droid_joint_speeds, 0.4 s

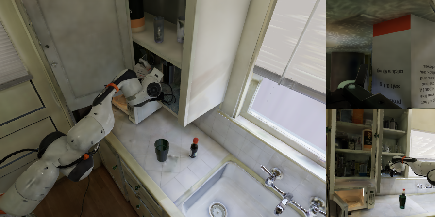R joints -23 53 33 -45 33 132 -71, 916 6 409, 64 63 -43, -70 71 0, 88. Camera 107 -622 1098, 63 39 -68, 53 -85 0

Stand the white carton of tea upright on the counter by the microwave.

[0.01, -0.01, -0.01, 0.00, -0.01, -0.01, 0.02, 0.50]
